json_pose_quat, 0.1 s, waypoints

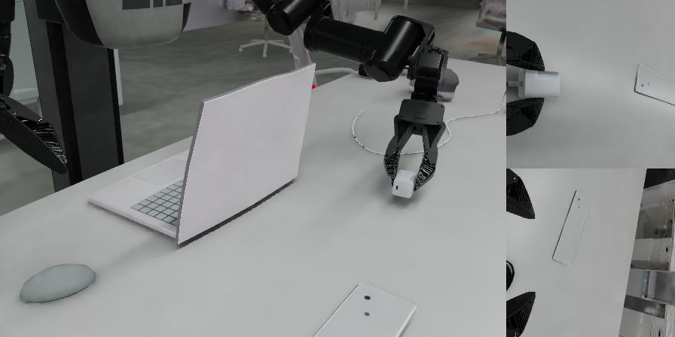R 380 -434 231, 76 32 -57, 39 -92 0, 92. L 509 194 40, 14 -69 -71, -98 -21 1, 35. Camera 753 -629 443, -53 73 -43, 80 60 3
{"right": {"position": [0.380, -0.434, 0.231], "rotation": [0.094, -0.868, -0.175, -0.455], "gripper": 0.092}, "left": {"position": [0.509, 0.194, 0.040], "rotation": [0.241, 0.721, -0.579, 0.294], "gripper": 0.035}}

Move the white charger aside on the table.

{"left": {"position": [0.510, 0.193, 0.042], "rotation": [0.242, 0.720, -0.577, 0.300], "gripper": 0.000}}
